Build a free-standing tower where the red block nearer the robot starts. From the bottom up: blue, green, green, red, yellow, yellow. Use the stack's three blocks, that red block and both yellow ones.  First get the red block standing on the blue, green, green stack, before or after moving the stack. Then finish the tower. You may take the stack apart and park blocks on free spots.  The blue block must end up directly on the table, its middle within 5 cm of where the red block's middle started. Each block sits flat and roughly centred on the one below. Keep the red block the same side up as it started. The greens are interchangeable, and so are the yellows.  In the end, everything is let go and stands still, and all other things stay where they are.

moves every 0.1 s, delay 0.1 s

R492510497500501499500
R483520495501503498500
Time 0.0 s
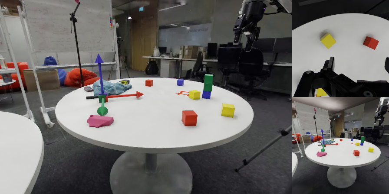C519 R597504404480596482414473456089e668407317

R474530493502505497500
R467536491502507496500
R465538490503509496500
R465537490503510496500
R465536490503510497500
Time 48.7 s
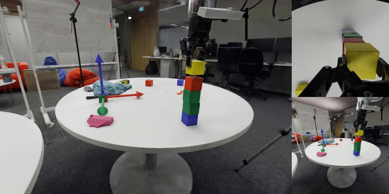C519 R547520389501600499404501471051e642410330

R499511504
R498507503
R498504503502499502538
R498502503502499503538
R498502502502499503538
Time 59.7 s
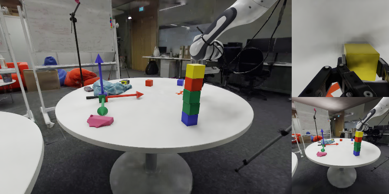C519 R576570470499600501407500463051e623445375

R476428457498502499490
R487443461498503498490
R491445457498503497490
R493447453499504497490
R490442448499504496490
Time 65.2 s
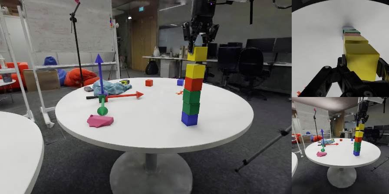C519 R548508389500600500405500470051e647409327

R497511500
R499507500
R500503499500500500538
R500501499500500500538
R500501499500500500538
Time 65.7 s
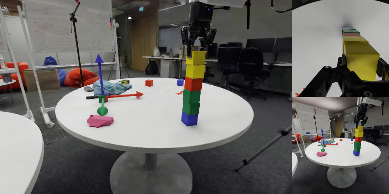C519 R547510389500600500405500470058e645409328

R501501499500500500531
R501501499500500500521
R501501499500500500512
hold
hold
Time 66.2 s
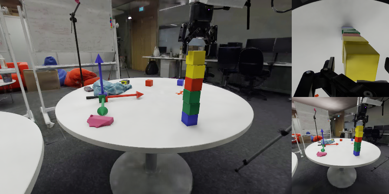C519 R547510389500600500405500470089e645409328

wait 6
R501489499
R501478499
R505461497
R510447494
R516446490
R520451488
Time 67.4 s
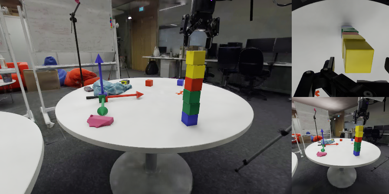C519 R548500388498600501405499470089e649408326

R517468490
R512482493
R507493496
R505498497498500497500
R504499498498500497500
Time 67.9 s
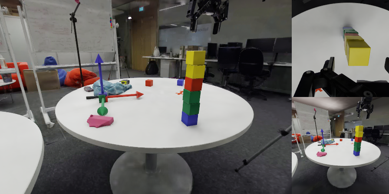C519 R552492386498600501405499470089e654407323

R503499499
R500498500
R499497501
R498497502
R498498502
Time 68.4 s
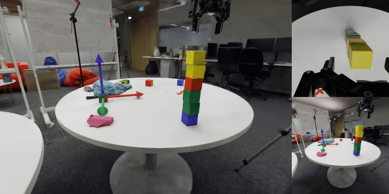C519 R553492385500600500405500469089e654407323

R498500502
R498502502
R499502501
hold
hold
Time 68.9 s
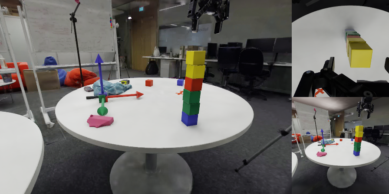C519 R552492386501600500405500470089e654407323

hold
hold
hold
hold
hold
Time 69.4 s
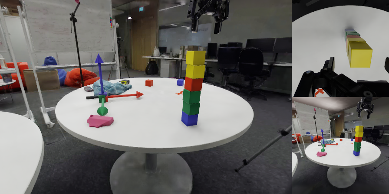C519 R552492386500600500405500470089e653407323

hold
hold
hold
hold
hold
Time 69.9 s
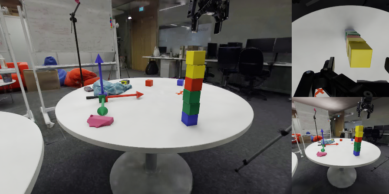C519 R552492386500600500405500470089e653407323

hold
hold
hold
hold
hold
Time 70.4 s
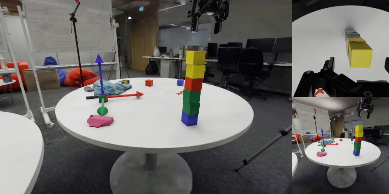C519 R552492386500600500405500470089e653407323

done
